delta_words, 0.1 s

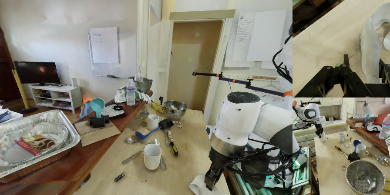R 263 439 302, 0 100 3, -78 2 -63, 44. Camera 529, 1 34 94, 100 -4 0

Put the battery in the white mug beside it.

R left 10 up 1 near 9 tipnear 1 cw 1 open 6
